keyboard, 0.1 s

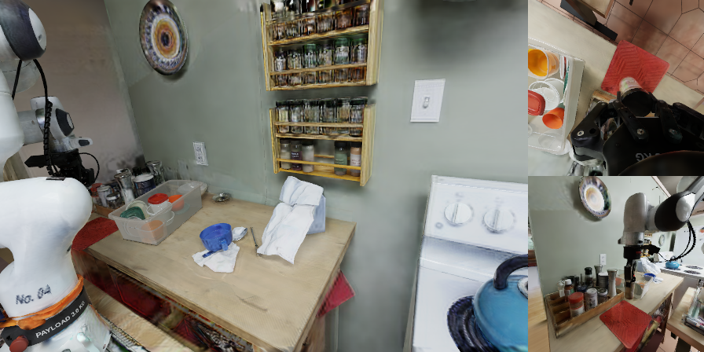R -709 347 875, 1 100 2, -100 1 7, 50. Camera 519, -3 35 93, 100 8 0

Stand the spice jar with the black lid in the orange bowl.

> d25 r9 w7 x40
